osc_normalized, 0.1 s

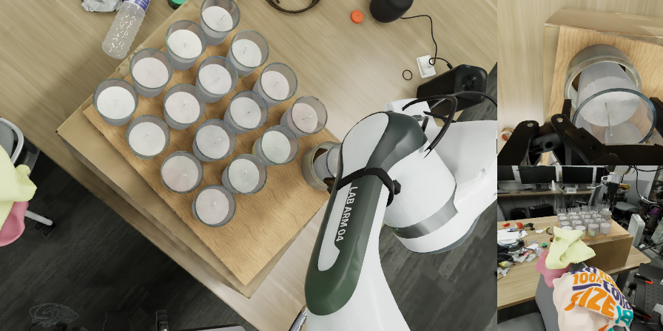R 551 -358 349, 10 16 -98, -82 58 1, 68. Camera 447 12 1114, 12 -25 -96, -1 -97 26

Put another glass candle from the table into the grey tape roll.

[-0.001, -0.001, -0.014, -0.003, -0.008, 0.001, 0.32]
